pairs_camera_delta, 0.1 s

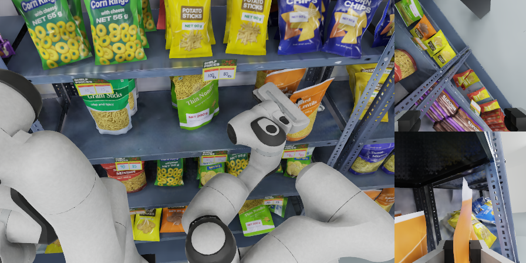R 342 -113 998, 84 -43 35, 55 72 -43, 12. L -498 359 887, -15 26 95, -52 80 -30, 78. Camera 865, 0 -68 -74

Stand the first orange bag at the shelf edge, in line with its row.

R: position x=+3 y=-1 z=-3 rotation rx=-0.2 ry=+0.3 rz=+0.1 grip=-3 | L: position x=+0 y=+0 z=+0
